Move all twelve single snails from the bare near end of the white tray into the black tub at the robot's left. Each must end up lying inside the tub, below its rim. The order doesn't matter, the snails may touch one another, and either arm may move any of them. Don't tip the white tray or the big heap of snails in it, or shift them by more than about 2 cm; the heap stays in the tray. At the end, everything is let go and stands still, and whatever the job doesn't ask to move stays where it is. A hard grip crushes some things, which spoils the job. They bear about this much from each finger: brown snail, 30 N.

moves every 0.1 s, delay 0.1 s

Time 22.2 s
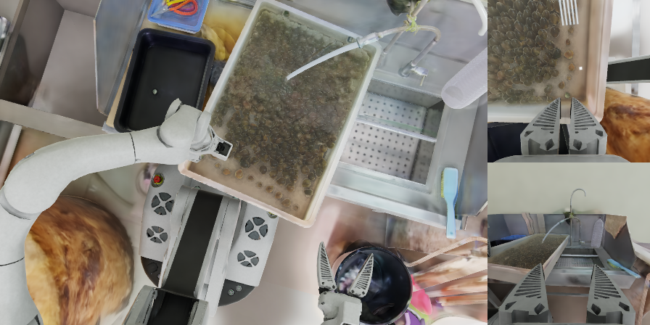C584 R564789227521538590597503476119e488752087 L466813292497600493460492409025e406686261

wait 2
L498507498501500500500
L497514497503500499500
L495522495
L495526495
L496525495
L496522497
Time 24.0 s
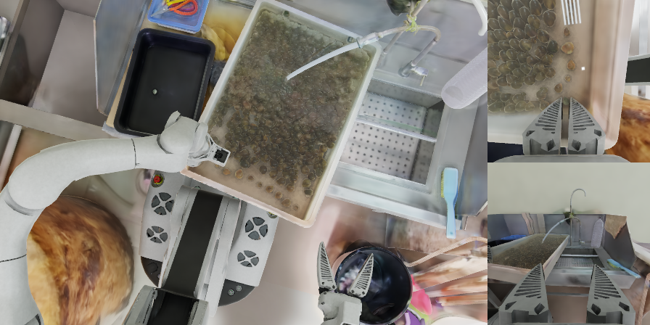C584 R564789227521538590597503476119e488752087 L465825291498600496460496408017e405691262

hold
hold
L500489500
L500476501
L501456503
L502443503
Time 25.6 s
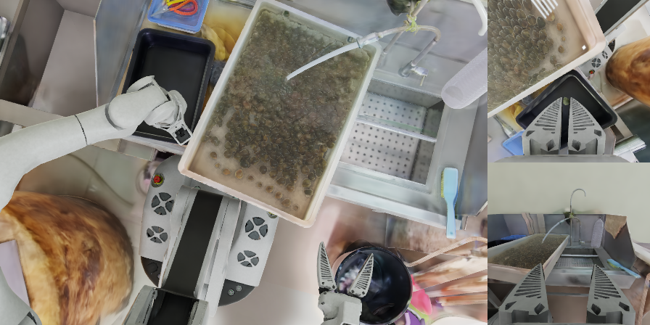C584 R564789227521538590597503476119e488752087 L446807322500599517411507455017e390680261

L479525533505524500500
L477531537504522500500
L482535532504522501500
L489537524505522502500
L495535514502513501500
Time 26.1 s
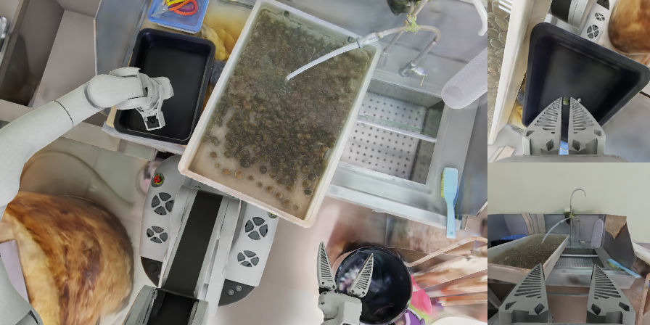C584 R564789227521538590597503476119e488752087 L438822339507596525401509493017e390690264

L498532508499504501500
L499519504
L500508499e500507501
Le496502501
L497502499
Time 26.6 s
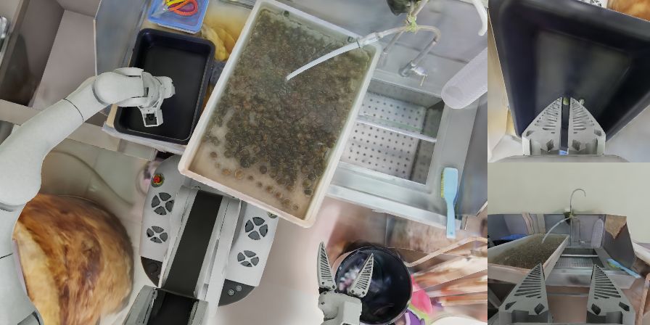C584 R564789227521538590597503476119e488752087 L438828341507597525401509495017e394696265

hold
hold
hold
L500499500500500500514
L500498500500500500513
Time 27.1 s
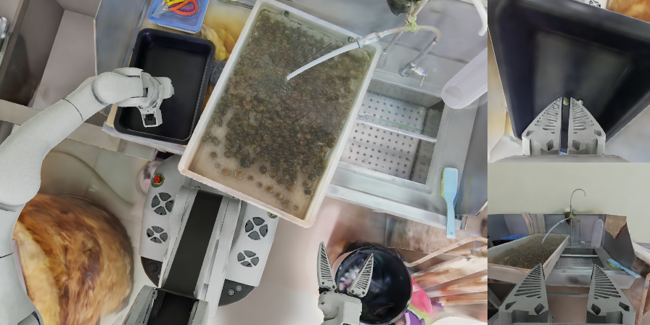C584 R564789227521538590597503476119e488752087 L437828341507597524400508495025e392695265

L502487494500501500508
L503477489
L511463479499504500500
L519456468496508501500
L530456462495510502500
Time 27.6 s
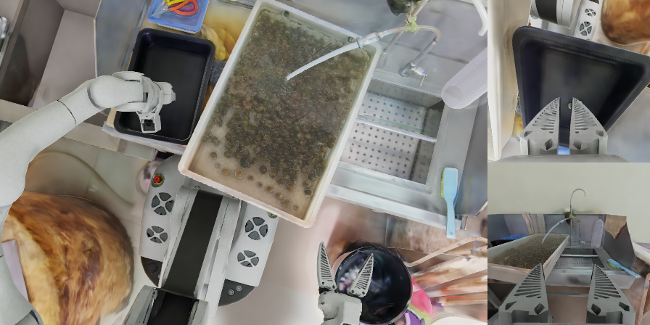C584 R564789227521538590597503476119e488752087 L442815329506598519400506503028e391687263

L537460458495511503500
L542466455495512503500e511484495
L543468455495513503500e516488495
L541480452493513503500
L544485451493515503500
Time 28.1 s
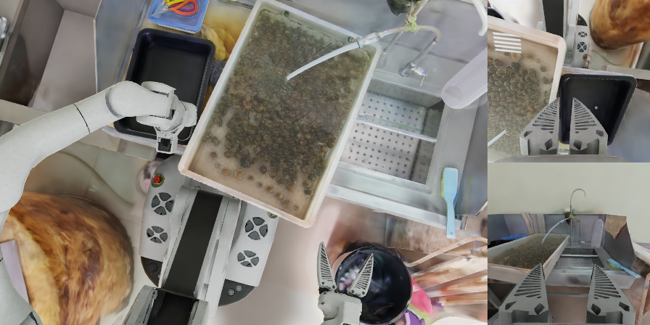C584 R564789227521538590597503476119e488752087 L462800307504600508403501524028e399681260

L539509457493514503500
L532532462494512504500
L520539472495508503500
L513534481497506501500
L506519491498503500500
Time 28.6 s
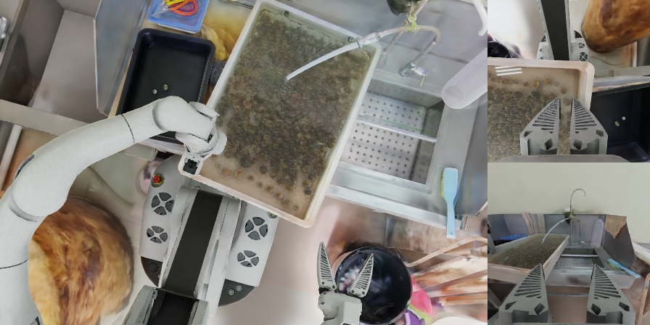C584 R564789227521538590597503476119e488752087 L473811294500600501408499539028e411686259

L502507495e507503498
L501501499
L502498499
L502498499
L502499498
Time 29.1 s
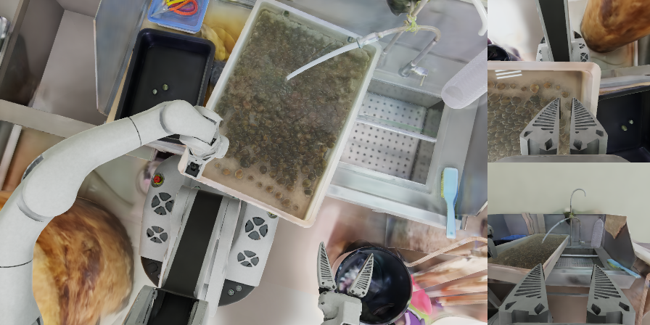C584 R564789227521538590597503476119e488752087 L473813293500600500408500540028e414688259

hold
hold
hold
hold
L500507501
L501514501
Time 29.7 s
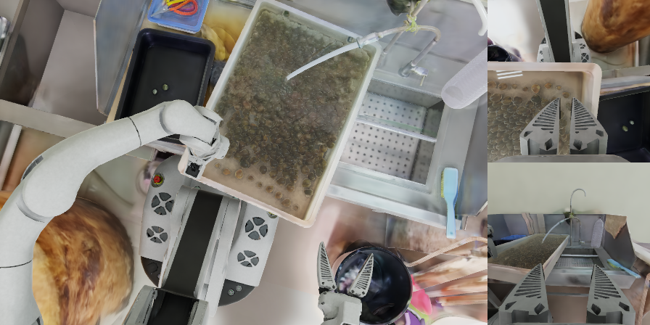C584 R564789227521538590597503476119e488752087 L474813292501600500408501540028e414689259

L499523501
L499528501
L499526501
L499523500
L499514501500500501495
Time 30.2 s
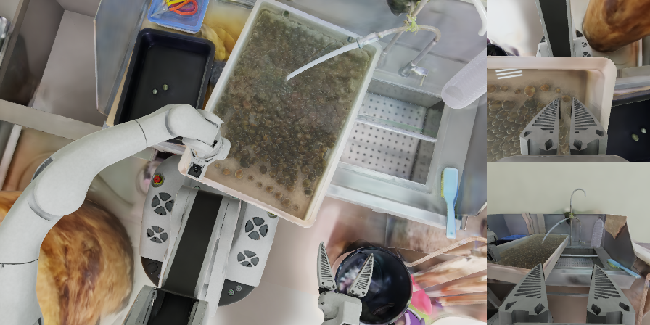C584 R564789227521538590597503476119e488752087 L474824292500600500408501540028e416694259

L498506501500500501495
L498502500500500501495
L498502499500500501495
L499502499500500500495
L499502499500500500495
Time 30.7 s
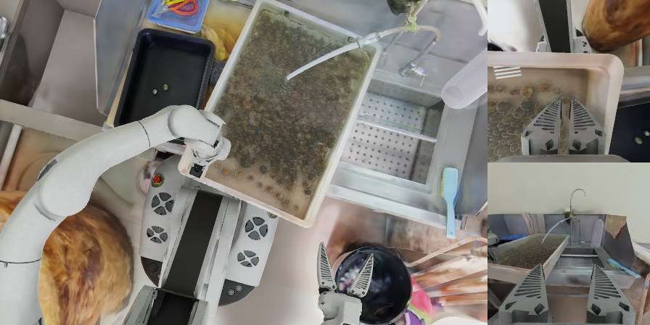C584 R564789227521538590597503476119e488752087 L474825293500600500408500540022e417696259

L499501499500500500495
L499501499500500500495
L499501499500501501509
hold
hold
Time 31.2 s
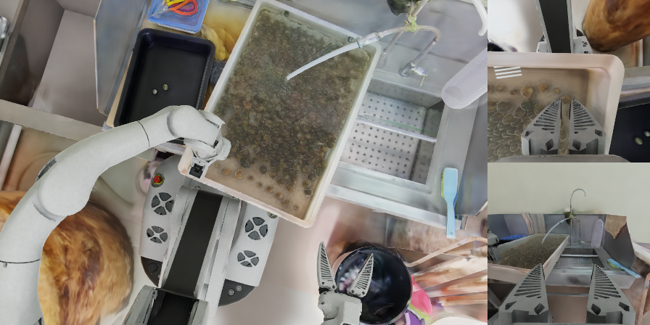C584 R564789227521538590597503476119e488752087 L474825293500600500408500540022e417695259

hold
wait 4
L498489501
L498478502
L497459509502499499500
L495446514505498498500
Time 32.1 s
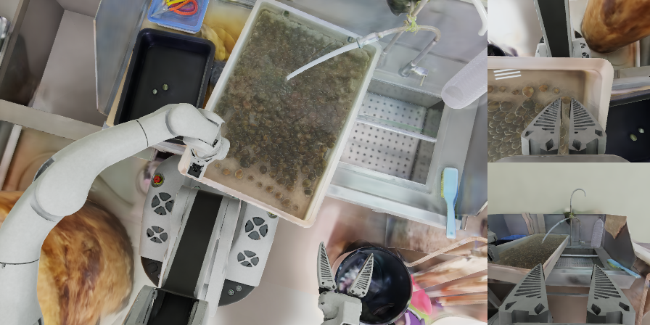C584 R564789227521538590597503476119e488752087 L472815293499600501408499540022e412689259

L488443525507497497500
L483444531507497496500
L471466540507496496500
L463488546507497497500
L461510547506497498500
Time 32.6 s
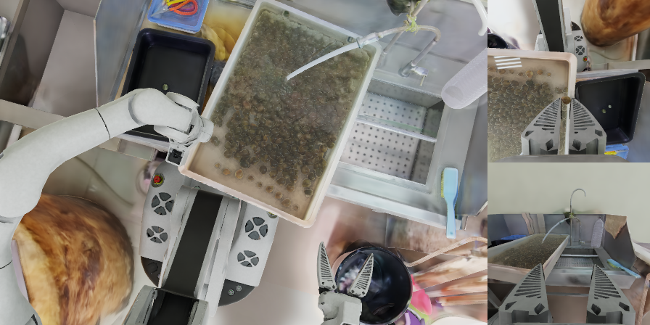C584 R564789227521538590597503476119e488752087 L461800309504599511407500536022e401680260

L466522546506497498500e477521509
L472535544505497498500e485530511
L478542540504497497500
L483545537504497498500
L487545536505497498500
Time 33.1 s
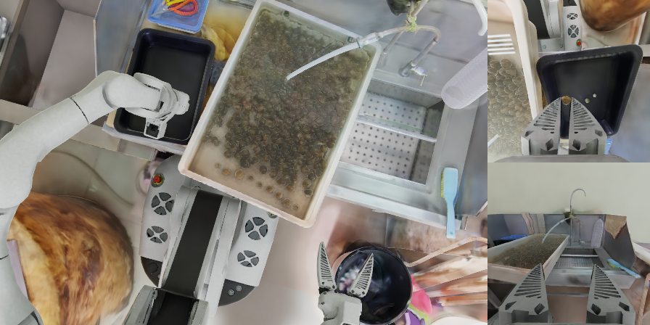C584 R564789227521538590597503476119e488752087 L448818333508597522405501531022e396691263

L493538526503498499500
L496531516
L499517506
L499508500e501507501
hold
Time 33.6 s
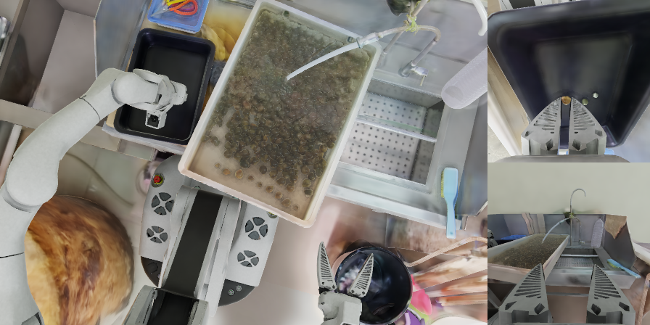C584 R564789227521538590597503476119e488752087 L448827339509597524405501530022e400700265

L497502500
L497500501
L498499501
L498499501
hold
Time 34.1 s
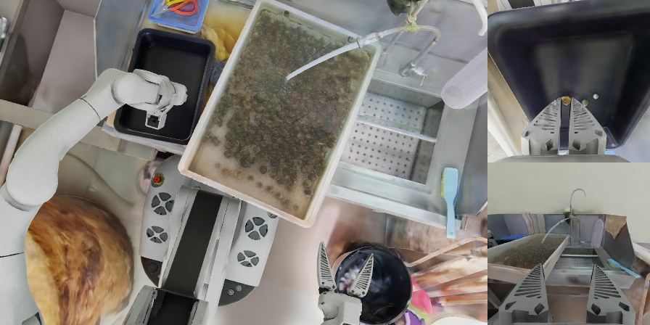C584 R564789227521538590597503476119e488752087 L447828339508597524405501530022e400701265

hold
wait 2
L500499500500500500514
L500498500500500500511
L502488494500500500506
L504479488
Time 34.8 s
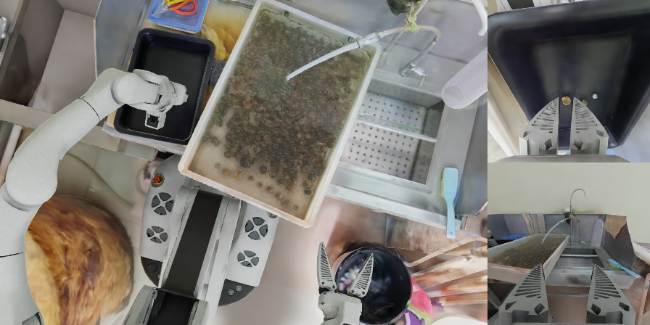C584 R564789227521538590597503476119e488752087 L447826337507597524405500530031e397697264

L510465477497495499500
L513456467494490500500
L517453462493489501500
L519454460493489502500
L526463457493489502490
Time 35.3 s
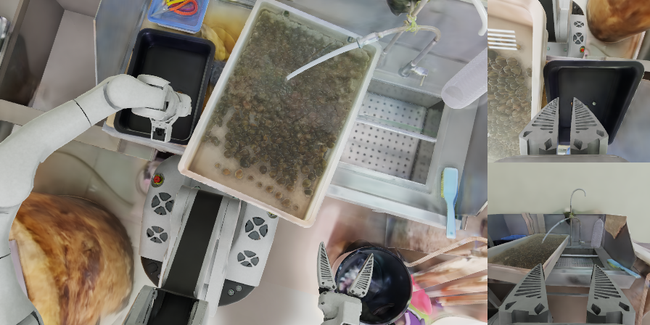C584 R564789227521538590597503476119e488752087 L454806317502599512401500514029e395688263

L533471455493489501490
L540488454492489501495
L544501455492489502500
L540518456493489502500e540504494
L534530456493490502500e539508493
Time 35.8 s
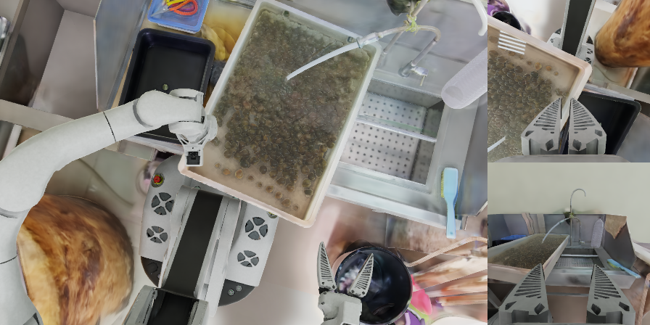C584 R564789227521538590597503476119e488752087 L472805294498600498400498495021e404685261

L523528469495493502500
L515527478496495501500
L506518488497496501500
L502508495e507501498
L500502499e504497498
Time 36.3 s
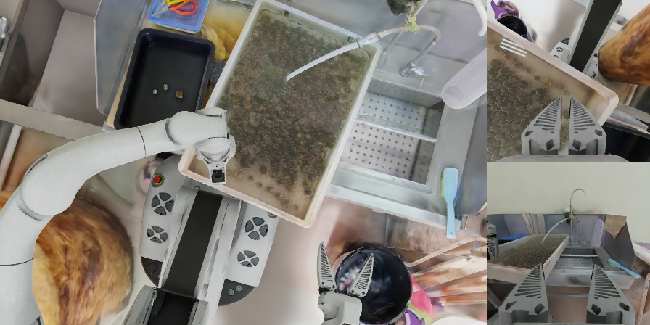C584 R564789227521538590597503476119e488752087 L477813286496600493401495489021e413689260

hold
hold
hold
hold
hold
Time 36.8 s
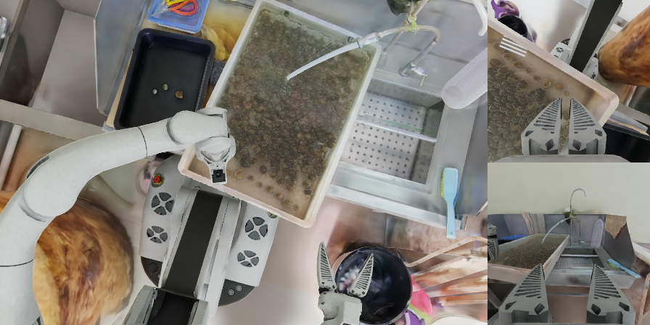C584 R564789227521538590597503476119e488752087 L477813286496600493401496488021e414689259

hold
L499507498
L499514496
L498522495
L497527496e508507498
L497525497e510506497
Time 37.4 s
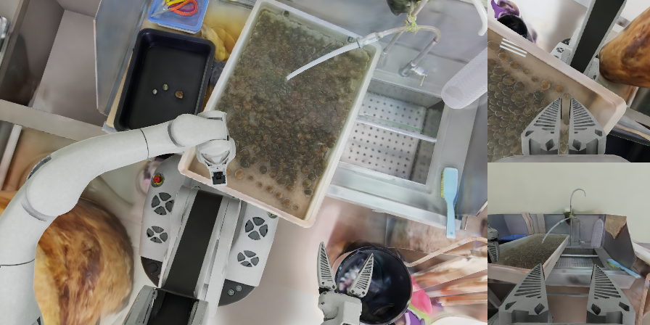C584 R564789227521538590597503476119e488752087 L476821285496600493401496488021e415691259

L501517498
L501509499
L499505498
L499503499
L499502499
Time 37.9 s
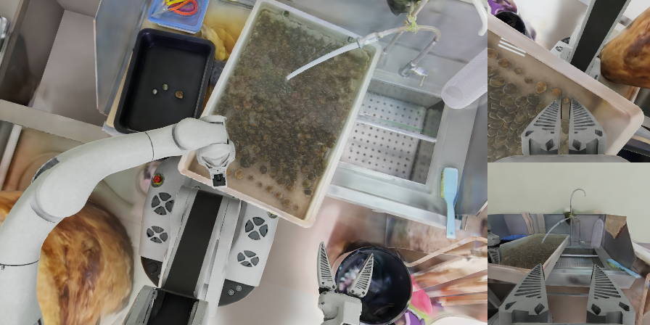C584 R564789227521538590597503476119e488752087 L477825284497600493401496488021e417693259

L499502499
L499502500
L499502500
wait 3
L499500500500500500489
L499500500500500500489
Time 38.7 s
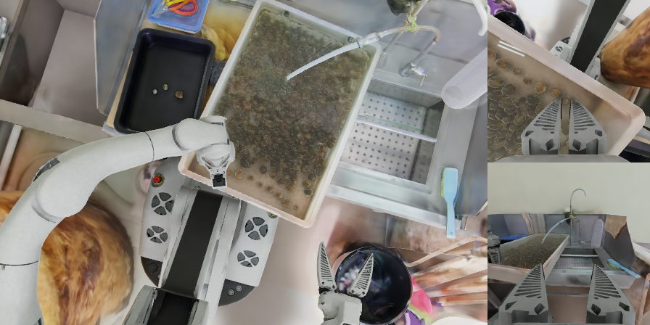C584 R564789227521538590597503476119e488752087 L477825284496600493401496488016e417693259

L500500501500500500495
hold
hold
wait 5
L499488502
L498476504
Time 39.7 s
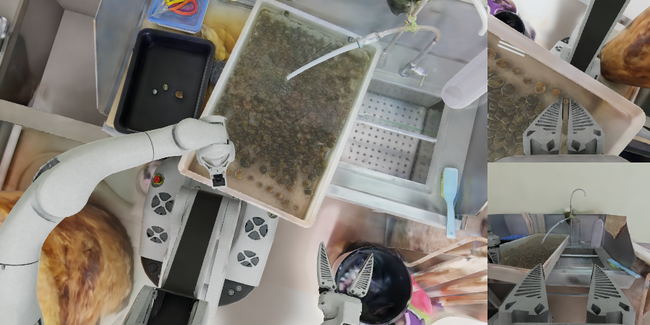C584 R564789227521538590597503476119e488752087 L476825285496600493401495489013e416691259

L496458510502501499500
L492447515503502498500
L482447525504502498500
L473452531504502498500e476465494
L461470538505503498500e473474497
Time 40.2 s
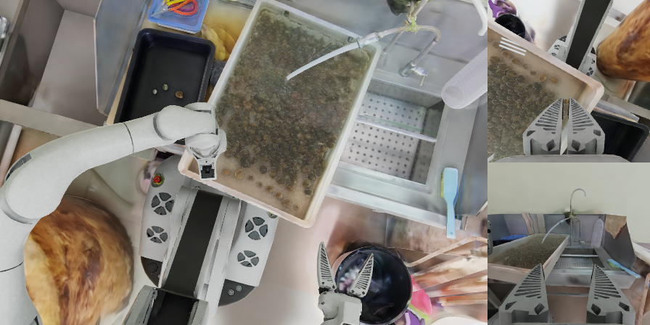C584 R564789227521538590597503476119e488752087 L466802296497600499400497493013e406679258

L458482540506504497500
L453497540505503498500
L453504539504502498500
L453511539504502498500
L454515537504503498500
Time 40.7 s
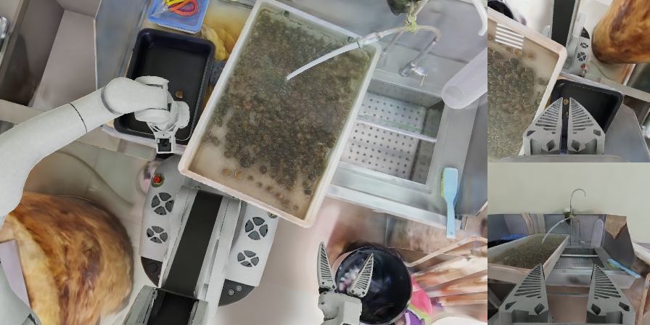C584 R564789227521538590597503476119e488752087 L443803317500600508400500500013e394678260

L456524535504503498500
L460530534503502498500
L470540529503501498500
L477548525503502499500
L487543515e502535508
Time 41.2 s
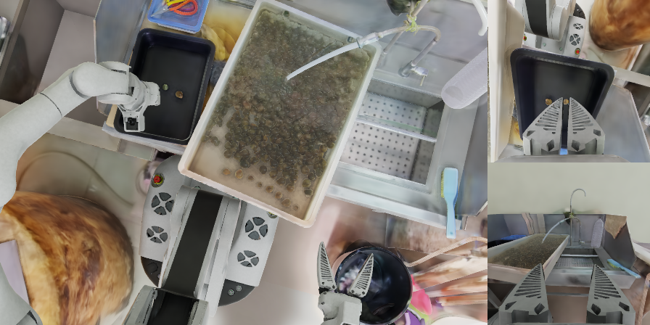C584 R564789227521538590597503476119e488752087 L428818333503599516400503504013e389687263

L494535507e505531506
L497522500
L500509498
L503500499
L502499500
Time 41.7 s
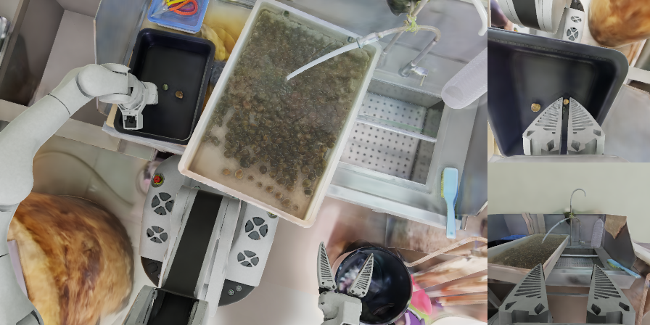C584 R564789227521538590597503476119e488752087 L426828334503599515400502505013e391696265

L502499501
L502499501
hold
hold
hold
L500499500500500500515
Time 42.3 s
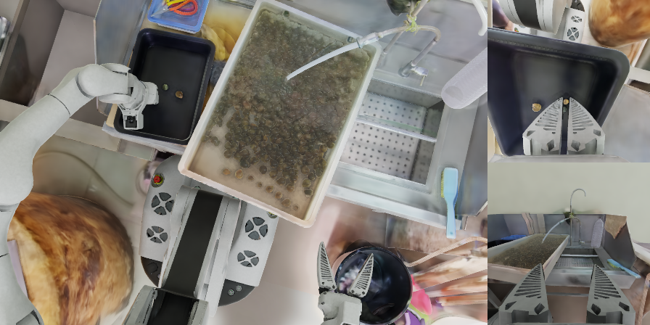C584 R564789227521538590597503476119e488752087 L426827334503599515400503505013e390695265

L500498500500500500515
L503487496500500500510
L506477491
L518465481499500500500
L528458472498501500500
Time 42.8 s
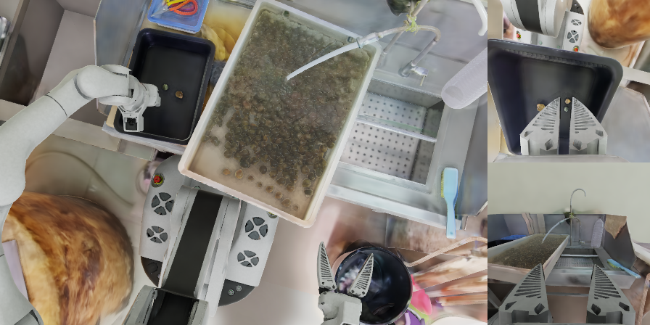C584 R564789227521538590597503476119e488752087 L429820329502599513400502505026e389690264

L538458468498502500500
L541462466498502500500
L545467464498502501500e508483495
L546469464497502501500e515485495
L546480461496502501500
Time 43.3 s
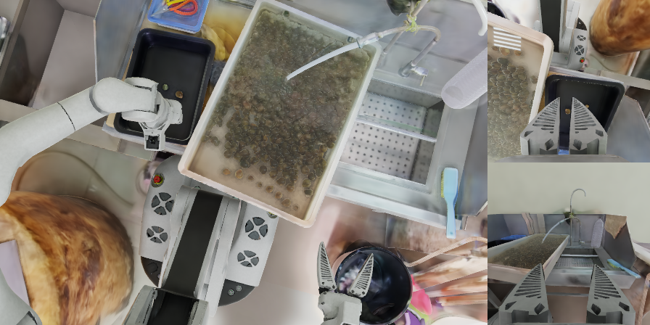C584 R564789227521538590597503476119e488752087 L452802308502600507400502509026e393679260

L548484461497503502500
L549498458497503502500
L548510457497502501500
L543524458496502501500
L539533460496503502500e543516495
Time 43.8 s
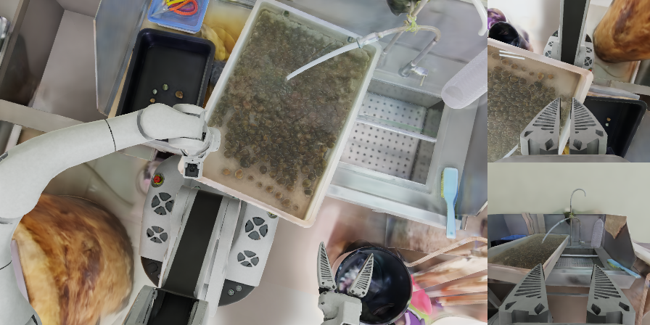C584 R564789227521538590597503476119e488752087 L476804288501600502401500513027e407678258

L530531468497502502500e537514493
L523524477
L511513488
L503506495
L500502499
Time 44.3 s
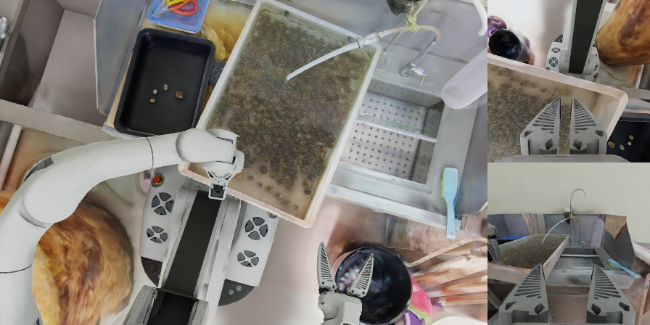C584 R564789227521538590597503476119e488752087 L483812281499600500401499515027e417683256

L499501499
L499501499
L499501499
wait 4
L499508498
L499514497
L499522497
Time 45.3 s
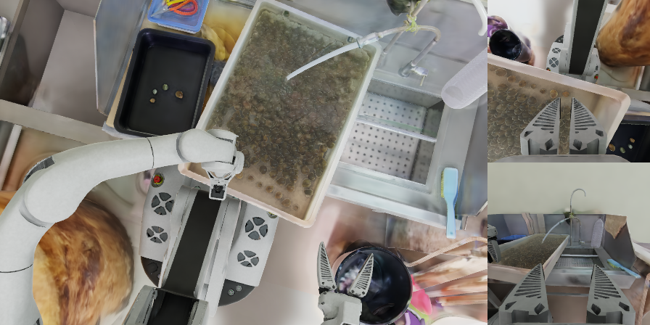C584 R564789227521538590597503476119e488752087 L483816280500600500401500514027e417685257

L499526499
L499525500
L499521500
L500511500500501500495
L500504501500501500495
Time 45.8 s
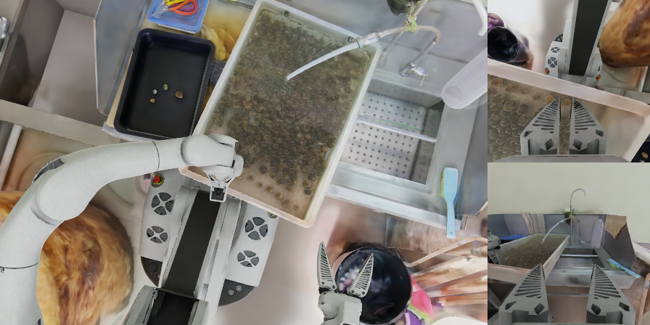C584 R564789227521538590597503476119e488752087 L483825279500600499401500514026e419690257

L500500501501501500495
L500500501501501500495
L500499502501501500495
L500499504501501500495
L500499502500501500495
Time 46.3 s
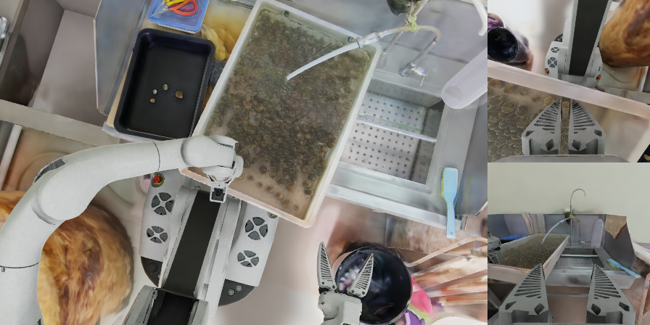C584 R564789227521538590597503476119e488752087 L483825279500600500401500515019e419690257

L500499500500500500495
L500500499500500500509
hold
hold
hold
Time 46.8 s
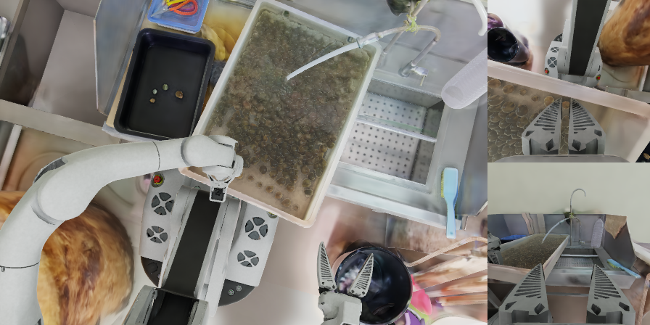C584 R564789227521538590597503476119e488752087 L483824280499600500401500515019e417687257

L499487502
L498475504
L492459509501500500500
L486449514502501499500
L476452525
L467459534502500499500
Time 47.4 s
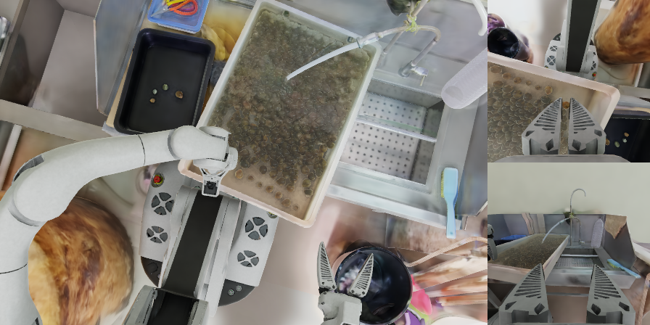C584 R564789227521538590597503476119e488752087 L477807286500600502401500516019e410680257

L459472540503500499500
L454482543504501499500
L453490542503500499500
L453494543503500499500
L454503543503500499500
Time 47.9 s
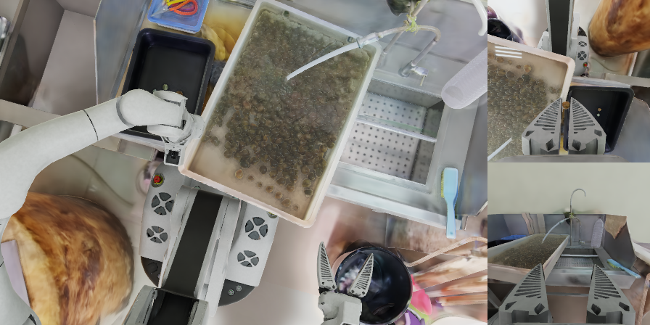C584 R564789227521538590597503476119e488752087 L455798308502600509401500517019e397676259

L455511543503500498500
L462529537
L468542532501500499500
L478553524501501500500
L485557518501501500500
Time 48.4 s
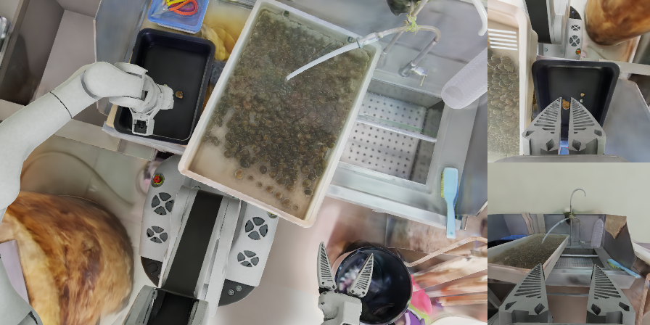C584 R564789227521538590597503476119e488752087 L438811329504599515402502517019e392685262

L492550509e508537507
L496540504e509532505
L499524498
L500511495
L502503496
